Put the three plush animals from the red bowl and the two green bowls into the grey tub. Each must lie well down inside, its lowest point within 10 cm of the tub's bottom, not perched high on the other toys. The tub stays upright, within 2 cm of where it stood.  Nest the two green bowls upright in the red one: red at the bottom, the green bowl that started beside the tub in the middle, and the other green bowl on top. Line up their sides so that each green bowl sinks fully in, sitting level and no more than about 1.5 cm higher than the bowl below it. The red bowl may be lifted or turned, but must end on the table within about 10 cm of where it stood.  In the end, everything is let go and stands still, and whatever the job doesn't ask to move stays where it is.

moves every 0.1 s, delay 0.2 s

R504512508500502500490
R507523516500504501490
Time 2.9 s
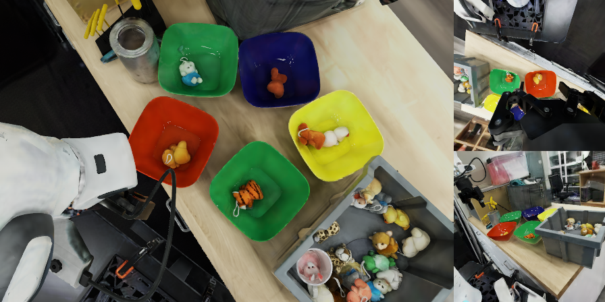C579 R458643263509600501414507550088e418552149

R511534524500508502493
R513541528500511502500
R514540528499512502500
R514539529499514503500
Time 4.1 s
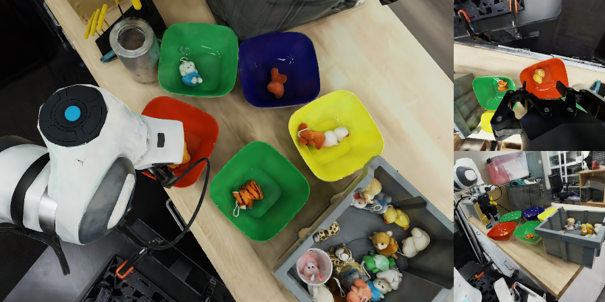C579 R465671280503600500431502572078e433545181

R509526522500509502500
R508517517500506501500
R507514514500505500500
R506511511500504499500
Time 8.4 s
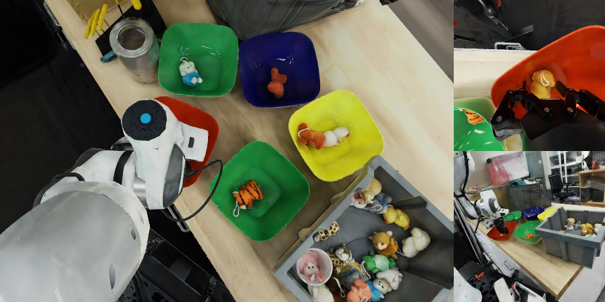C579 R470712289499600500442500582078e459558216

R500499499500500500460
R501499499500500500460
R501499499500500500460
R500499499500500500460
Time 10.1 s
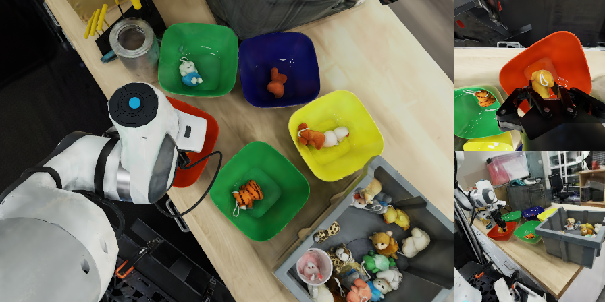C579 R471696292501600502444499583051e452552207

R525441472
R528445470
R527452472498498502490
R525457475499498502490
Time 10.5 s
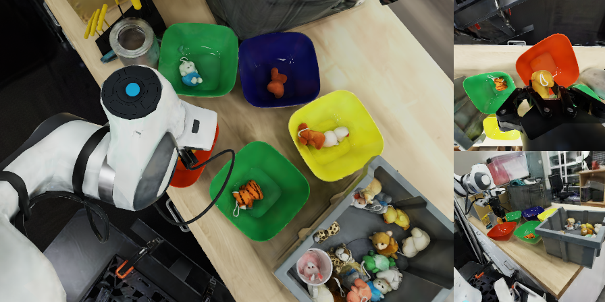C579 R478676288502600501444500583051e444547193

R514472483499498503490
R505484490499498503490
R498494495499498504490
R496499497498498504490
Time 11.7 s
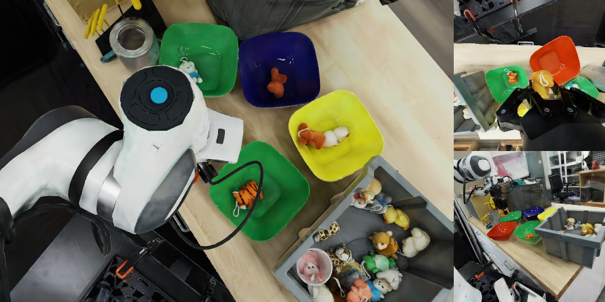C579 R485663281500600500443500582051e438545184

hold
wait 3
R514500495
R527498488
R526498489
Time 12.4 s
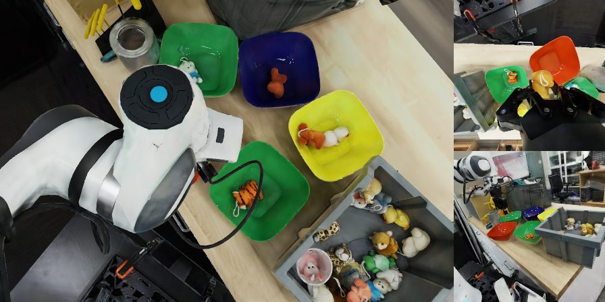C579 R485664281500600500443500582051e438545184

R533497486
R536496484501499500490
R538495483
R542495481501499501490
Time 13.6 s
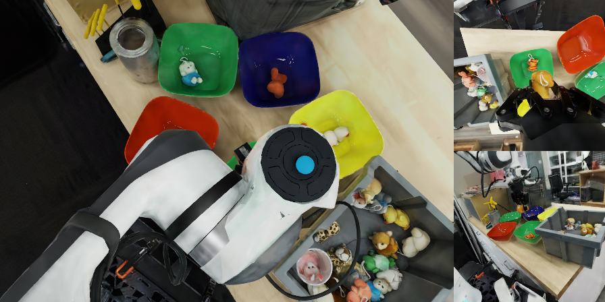C579 R516660266498600502443497582051e444545184

R542497484
R542497483501499502490
R541496485
R543496484501499502490
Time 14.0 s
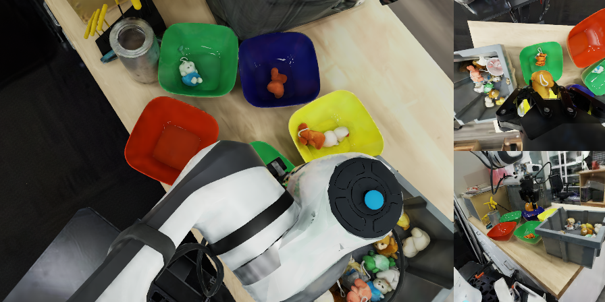C579 R530659259497600504443495582051e449546185

R544496484
R543497485502499502490
R543497484
R544497484
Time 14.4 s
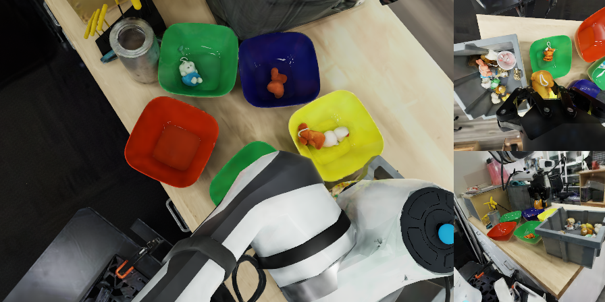C579 R543657253495600505443493582051e454547186

R543497484501499501490
R545498484
R546499484501499502490
R545500485
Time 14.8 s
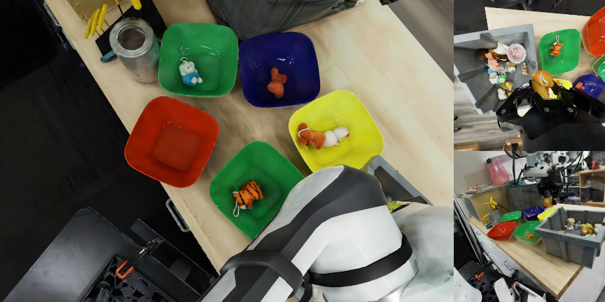C579 R553656248494600507443491582051e459548188

R545508485501499502490
R545515485
R542519486501500501490
R536528489
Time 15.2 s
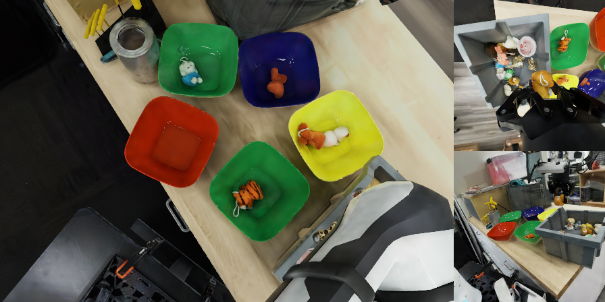C579 R567656242492599508443489581051e467552190

R530536492501500501490
R525538494
R520543498
R516546500
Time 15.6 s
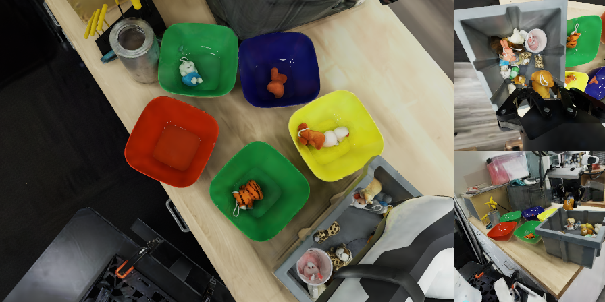C579 R575664238490599510444486582051e476556193

R513546501500499498490
R509547503
R506548504
R505546505500500497490
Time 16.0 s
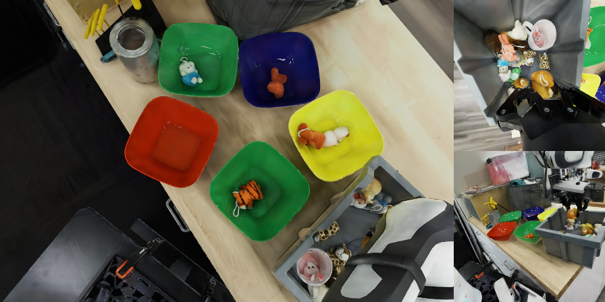C579 R578677237488599510444485581051e483561195

R502546505500500497490
R501542505500500497490
R500537504500500497490
R500531503500500496490
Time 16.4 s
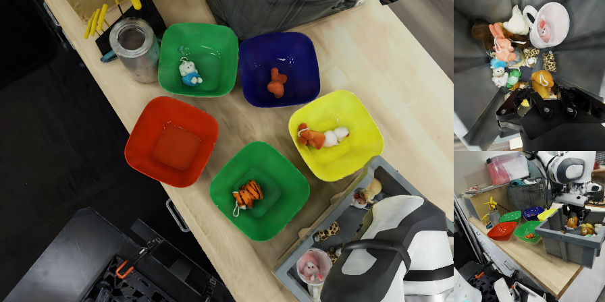C579 R578691238487599510444485581051e488566198

R501521501501500496490
R501517501501500496490
R501514500500500497490
R500513500500500497490
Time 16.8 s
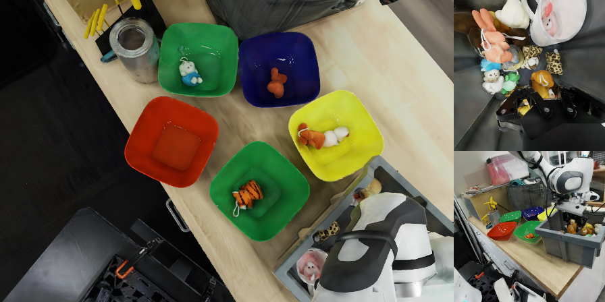C579 R578700239487599510444485581051e491569200

R500513500500500497490
R501512501500500496490
R501512501500499496490
R501512500500499497490
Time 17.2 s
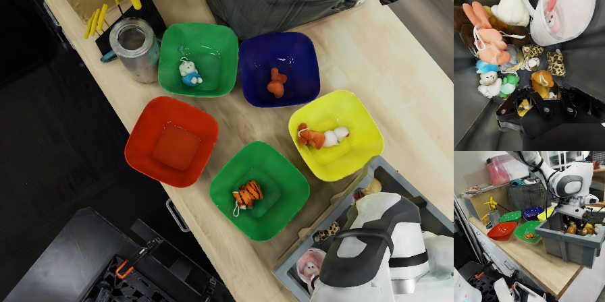C579 R577703240487599510444485581050e493571201

R500510500500500497490
R501507499500500497520
R502504499500500496521
R503502500500500496521
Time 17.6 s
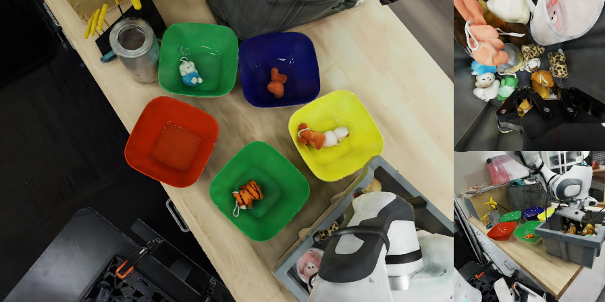C579 R577706240487599510444485581050e494572201

R502502500501500496513
R502502499500500497500
R500502499
hold
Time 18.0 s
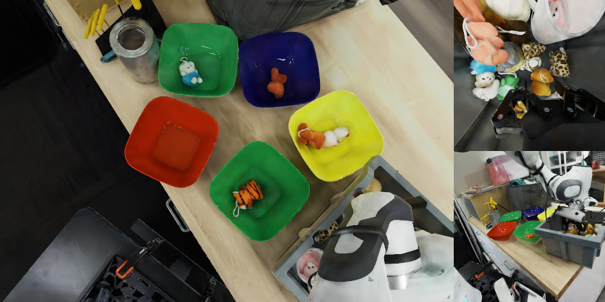C579 R578707240488599510444485581071e494573202

hold
hold
R499498500
R499498500
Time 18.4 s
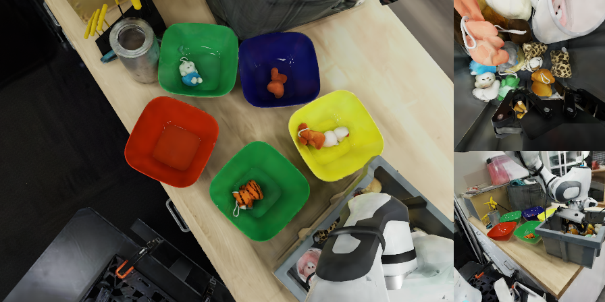C579 R578708240490599510444486581071e494573202

R499498500
R499498500
R499498500
R499498499
R499498499
R499498498
R499499498
R499499498
hold
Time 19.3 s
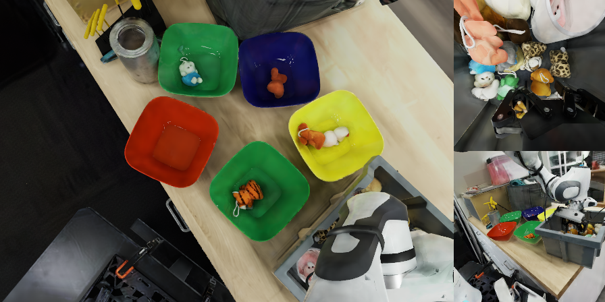C579 R578707240490599510443486581071e493572202

hold
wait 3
R502485498
R503470497
R505450495
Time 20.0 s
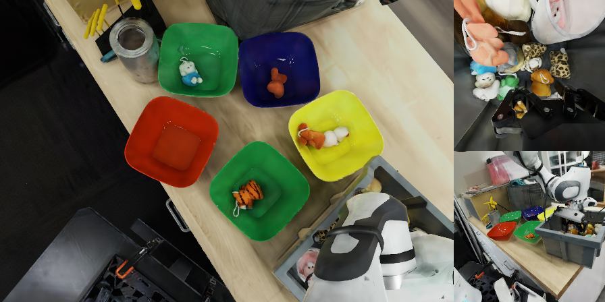C579 R577707240490599510443486581071e493571201

R504435493
R504427492
R504425493
R501426496
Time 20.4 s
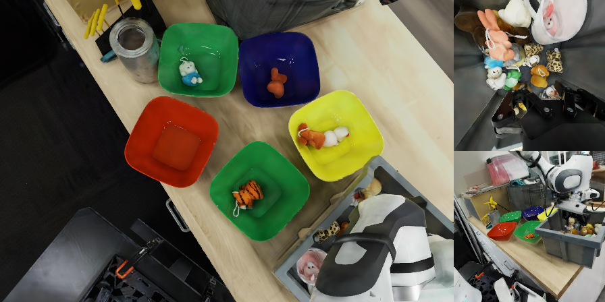C579 R579697239491599510443486581071e490568200

R498429498498501501500
R485436505497501500506
R474442510496501499506
R463461515496501499500
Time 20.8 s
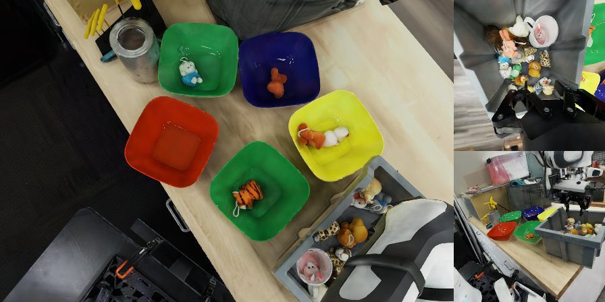C579 R579672238491599511442486580072e480559195

R455477516496502499500
R453490514496502500500
R452498513497502500500
R454501513497502498500
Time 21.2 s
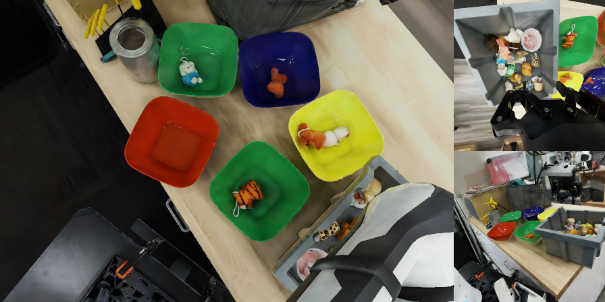C579 R572659242493599509441488580078e471554192

R458502513497502497500
R458502514497502496500
R457501516498502496500
R459501516498502496500
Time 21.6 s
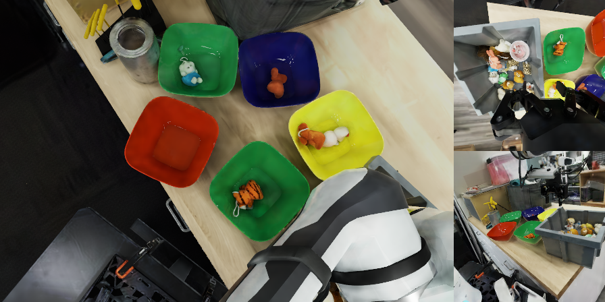C579 R557659247492599507442490581078e463550190

R459500516498502496500
R459500516498502496500
R461500515498502496500
R461504516498502496500
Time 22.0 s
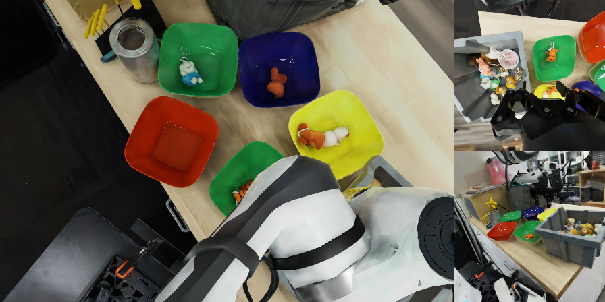C579 R544660252493600505441492581078e456547188

R461508516498502496500
R464510515498502496500
R467518515499502496500
R470524514499502496500
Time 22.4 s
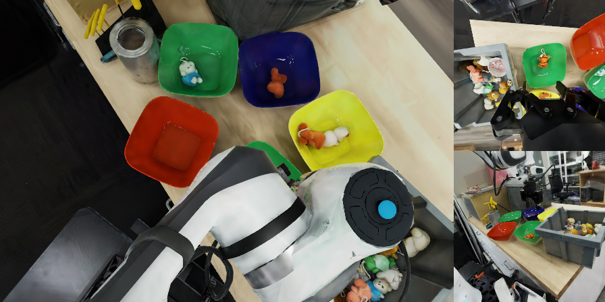C579 R529662258495600503441495581078e450546185

R474528513499501496500
R481533510498501496500
R488534509498502496500
R494534509499502497500
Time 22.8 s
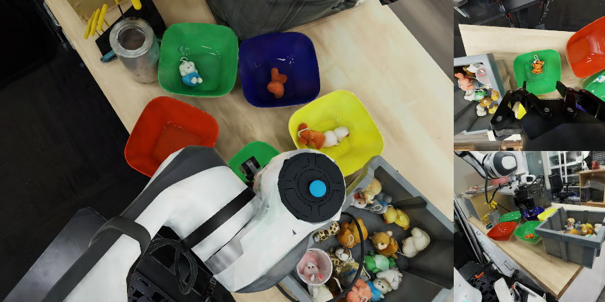C579 R518670261497600502441497581078e448546186

R498531509499502498500
R501523509
R504519509
R505516509
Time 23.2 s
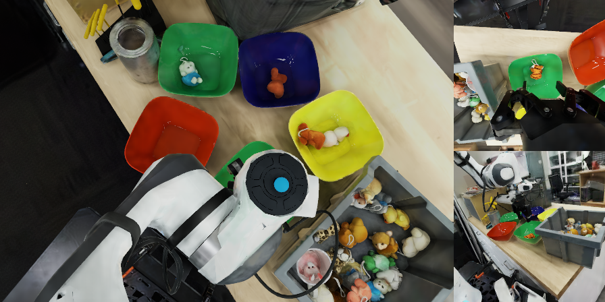C579 R514679262498600500441499581078e449546188

R505515509
R505515509
R504514509
R504514509
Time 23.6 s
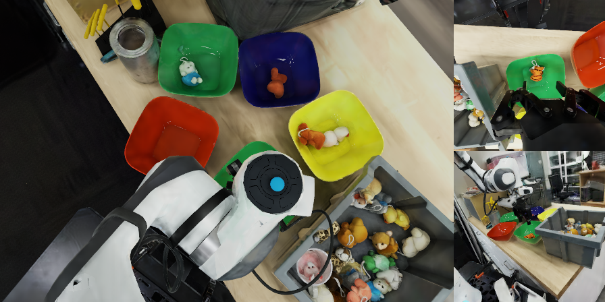C579 R514683262498600500442499581078e452547190

R504513509
R504512508
R505509508
R505506508
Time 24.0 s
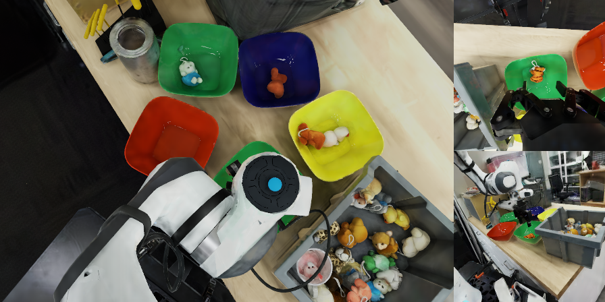C579 R514686262498600500442499581078e453548192

R505504508
R505503508
R505503508
R504503508
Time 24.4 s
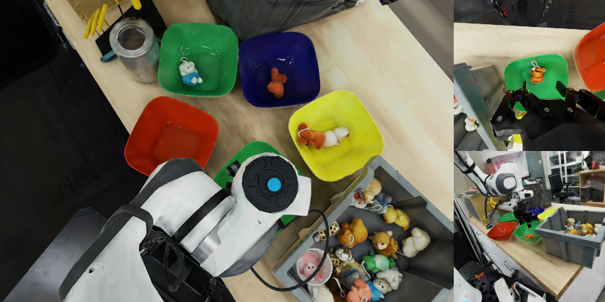C579 R514687262498600500442499581078e454548193

R504502506
R504501505
R504500503
R503500501
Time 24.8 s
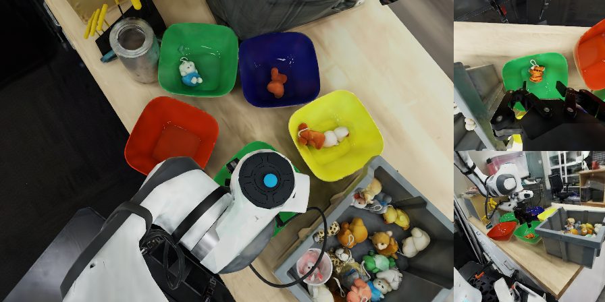C579 R514688263500600500442500582078e455548194

R502499499
R501499498
R500499498
R499499498
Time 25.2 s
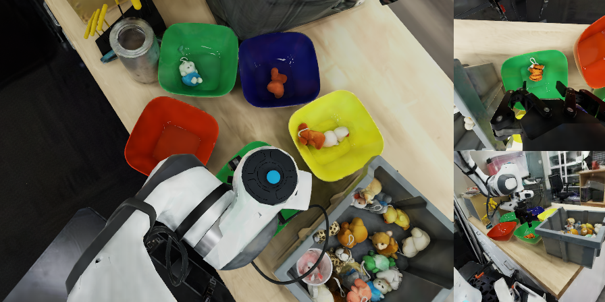C579 R515688265500600500443500582078e456549195

R499499498
R499499498
R499499498
R499499498
R499499498
R499499498
R499499498
R499499499
R499499499
R499499499
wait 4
R500511499
R500522499
R501535499
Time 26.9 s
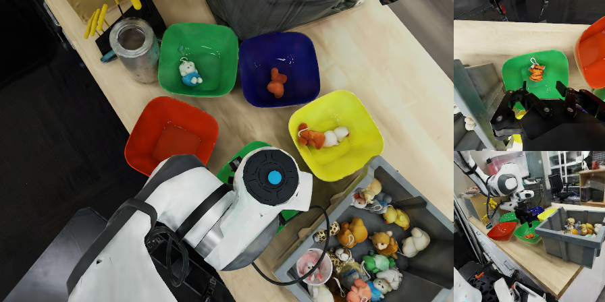C579 R515688264499600500443500582078e456549195

R502545500
R503548501
R504546501
R504542502
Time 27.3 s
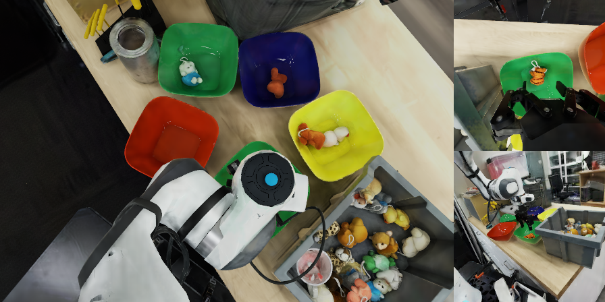C579 R514694263499600499442500581078e459550197

R505538502
R505532502502502498500
R504528503502502498500
R504521504501502498500
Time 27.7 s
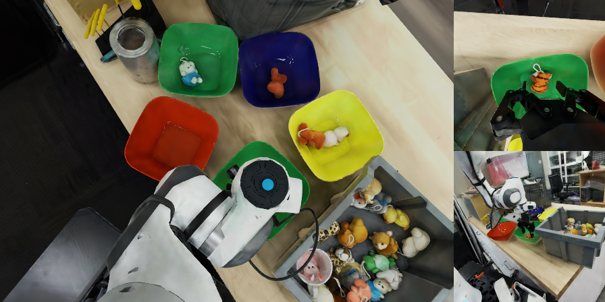C579 R513705262498600499441500581078e465554203

R504515504501502498500
R505510505501503498500
R505507506502503498500
R505506506502503498500
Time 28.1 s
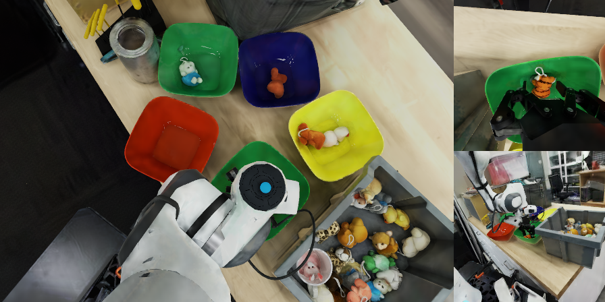C579 R513709262498600498440500580077e467556205

R505507506502503498500
R503507504501502499460
R501506503500501499460
R501504503500500500460
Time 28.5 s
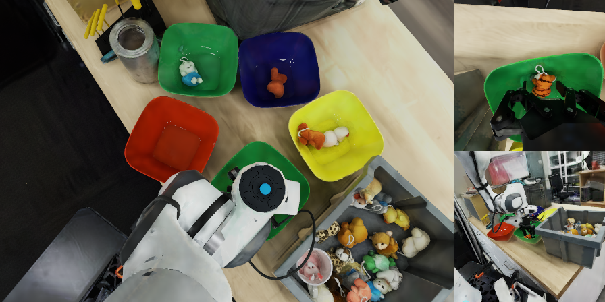C579 R514710262499600500442500581076e468556205

R500501502500500500460
R501499501500500500460
R500499500500500500460
R499499499500500500461
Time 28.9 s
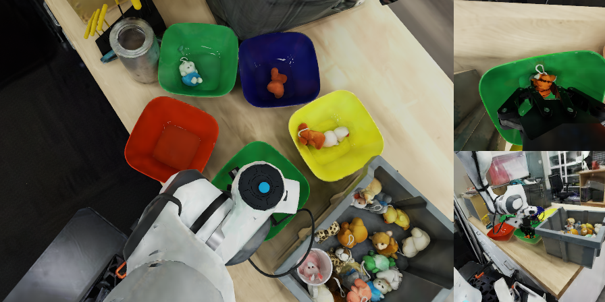C579 R515711263500600500442500582042e469557207

R499499499500500500461
R499499499500500500461
hold
hold
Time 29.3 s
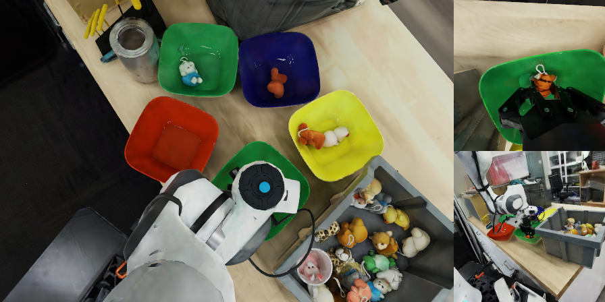C579 R515711263500600500442500582040e468557206

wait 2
R499484499
R499468499
R499447499
R497430497
R495420497
R493417496
R491418496
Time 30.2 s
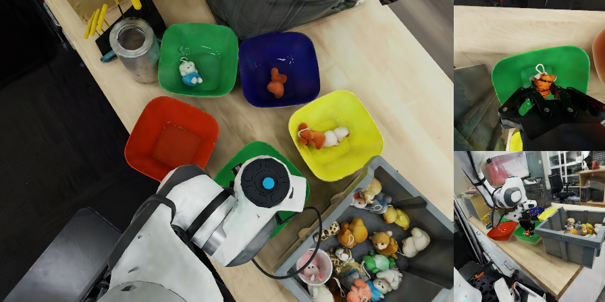C579 R517700264501600500443501582040e463553201

R491420495
R491428496500498503490
R491435497500498503490
R491457498500497503490
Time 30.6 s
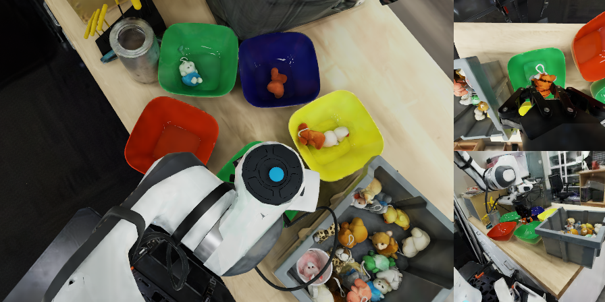C579 R517677264502600500444502583040e450547189

R491476499501497503490
R492491499500497504490
R492498499500497504490
R493499499500497504490
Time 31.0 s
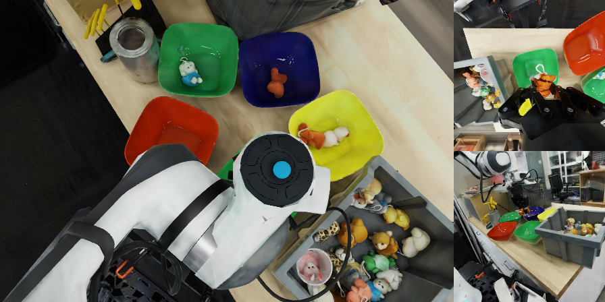C579 R517664263503600500444502583040e444545183

R493498500500497504490
R495498500500498503490
R498497500
R500497500
